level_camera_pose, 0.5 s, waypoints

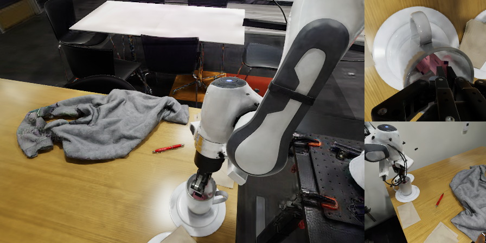R 48 577 261, -13 96 -25, -45 -28 -85, 8. Camera 696, -1 73 68, 100 1 0
R512644315487596475455472415008

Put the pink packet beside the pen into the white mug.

R512645315487596475455472415000
